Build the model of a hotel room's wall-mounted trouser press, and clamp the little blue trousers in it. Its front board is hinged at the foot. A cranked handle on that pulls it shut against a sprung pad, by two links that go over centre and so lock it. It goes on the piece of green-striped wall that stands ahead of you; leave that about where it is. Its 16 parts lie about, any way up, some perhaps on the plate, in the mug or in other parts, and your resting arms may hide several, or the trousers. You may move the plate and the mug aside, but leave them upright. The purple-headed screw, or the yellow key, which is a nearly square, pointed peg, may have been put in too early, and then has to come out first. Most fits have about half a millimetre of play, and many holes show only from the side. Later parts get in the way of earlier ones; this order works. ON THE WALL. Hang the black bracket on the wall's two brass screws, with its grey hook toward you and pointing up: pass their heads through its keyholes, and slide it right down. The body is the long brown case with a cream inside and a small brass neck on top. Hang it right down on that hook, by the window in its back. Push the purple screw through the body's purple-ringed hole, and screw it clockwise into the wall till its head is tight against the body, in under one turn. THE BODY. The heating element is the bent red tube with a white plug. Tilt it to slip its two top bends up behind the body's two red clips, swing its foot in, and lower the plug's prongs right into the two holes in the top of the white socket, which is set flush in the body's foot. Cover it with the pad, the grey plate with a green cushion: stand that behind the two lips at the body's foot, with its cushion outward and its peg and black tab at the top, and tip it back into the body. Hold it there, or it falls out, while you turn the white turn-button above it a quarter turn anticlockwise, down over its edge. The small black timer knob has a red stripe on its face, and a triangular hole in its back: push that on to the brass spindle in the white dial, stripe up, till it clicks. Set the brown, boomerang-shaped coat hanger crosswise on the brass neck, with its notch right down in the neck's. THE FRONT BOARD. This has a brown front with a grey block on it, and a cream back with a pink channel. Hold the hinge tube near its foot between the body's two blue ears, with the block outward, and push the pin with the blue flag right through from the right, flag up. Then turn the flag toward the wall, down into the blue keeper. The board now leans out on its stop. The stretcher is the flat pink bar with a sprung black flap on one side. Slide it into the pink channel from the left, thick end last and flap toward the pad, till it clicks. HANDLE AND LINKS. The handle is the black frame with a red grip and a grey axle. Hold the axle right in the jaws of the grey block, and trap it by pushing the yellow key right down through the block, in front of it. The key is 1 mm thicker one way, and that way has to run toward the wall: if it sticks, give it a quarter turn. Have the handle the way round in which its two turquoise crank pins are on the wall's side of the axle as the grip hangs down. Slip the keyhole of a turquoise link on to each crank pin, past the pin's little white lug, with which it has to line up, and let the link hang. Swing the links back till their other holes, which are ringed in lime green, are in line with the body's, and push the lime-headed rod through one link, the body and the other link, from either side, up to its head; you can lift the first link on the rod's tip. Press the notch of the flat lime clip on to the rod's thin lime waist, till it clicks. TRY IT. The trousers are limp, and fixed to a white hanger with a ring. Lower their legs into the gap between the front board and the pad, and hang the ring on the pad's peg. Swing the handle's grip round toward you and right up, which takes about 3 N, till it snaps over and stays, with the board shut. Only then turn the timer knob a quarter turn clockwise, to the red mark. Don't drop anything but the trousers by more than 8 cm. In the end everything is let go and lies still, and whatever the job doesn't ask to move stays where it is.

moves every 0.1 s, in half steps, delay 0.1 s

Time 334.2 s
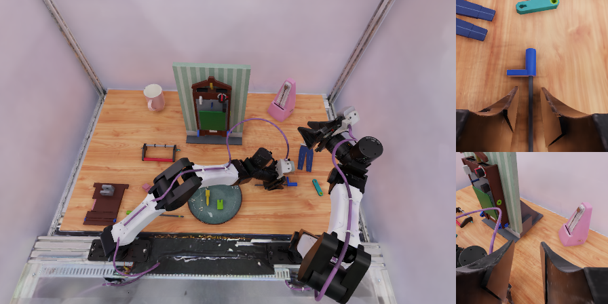C560 R565651364441496581581500559035 L562725343588547499501495400030

L498506500
L498506500
L498506498
L498506498
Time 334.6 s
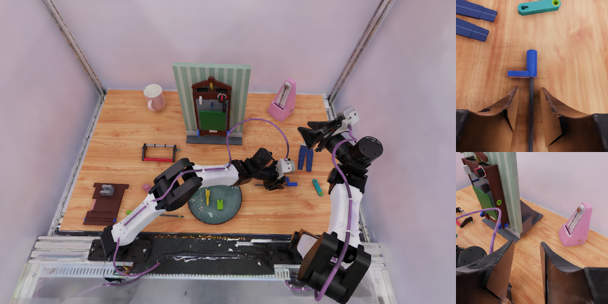C560 R565651364441496581581500559035 L563725343588547500502495400030

L496506498
L496506498
L496506498
L496506498
L496506498
L498506498
L496506498
L498506498
L498506498
L498504498
L498506498
L498506498
L498504498
L498504498
L498504498500500502470
L498504498500500502470
L498504498500500502480
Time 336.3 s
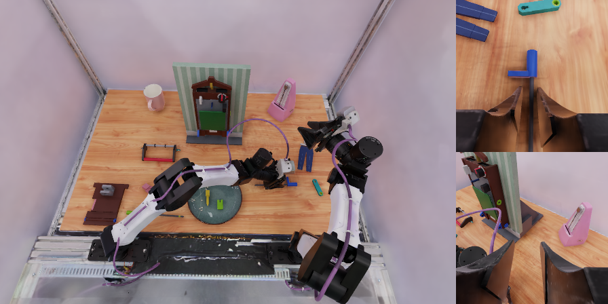C560 R565651364441496581581500559035 L563725343588547500502495400013

L498504498
L498504498500500502495
L498504498500500502495
L498504498
L498504498
L498504498
L498502498
L498504498
L498504498
hold
L498502498
hold
L498502498
L498502498
L498502498
L498482498
L496460498
L496440498
L496420498
L498400500
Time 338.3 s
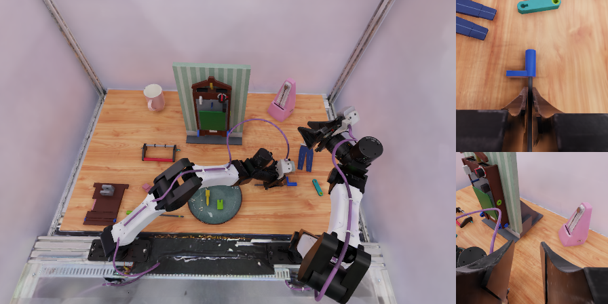C560 R565651364441496581581500559035 L562725343588548500503495400006

L502378504
L501352512505500490495
L505356516509500485495
L513358519511500479495
